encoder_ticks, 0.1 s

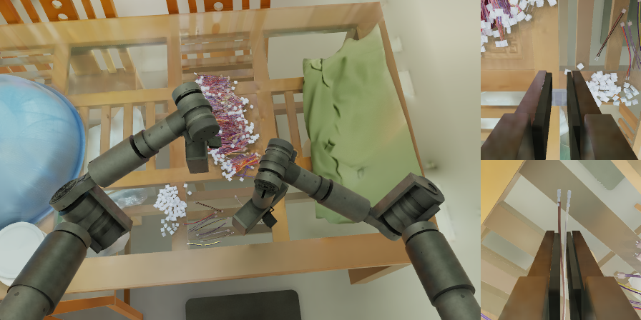R joints 154 -92 -147 -78 55 111 -155, 373 -49 53, 1 5 -100, -65 76 3, 3. L joints -147 -103 150 -76 -45 112 21, 508 82 193, 0 1 -100, -100 0 0, 8. Camera 80 10 1207, 37 -2 -93, -8 -100 -1
3799,998,377,1161,2673,3307,280,3,380,882,3753,1189,1532,3321,2282,8

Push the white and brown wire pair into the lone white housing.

3736,1048,459,1060,2639,3294,469,0,376,860,3751,1210,1533,3317,2274,3
